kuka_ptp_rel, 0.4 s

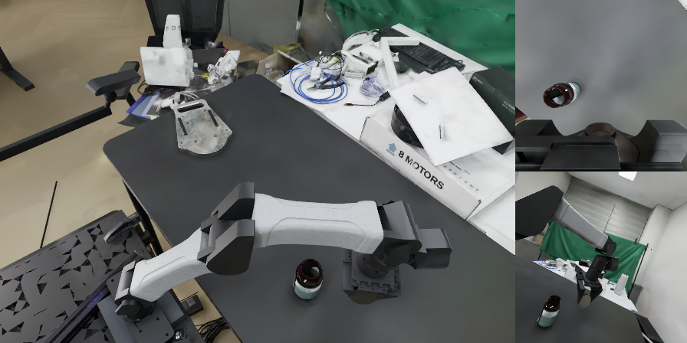R joints -38 137 131 -80 -14 -82, 369 -291 152, 19 16 -97, 70 -72 2, 51. Camera 28 -381 862, 40 51 -76, 79 -62 0

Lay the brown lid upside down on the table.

PTP_REL {A1 -6.69, A2 1.26, A3 -4.20, A4 7.78, A5 -14.68, A6 0.94}
GRIP(10.1)
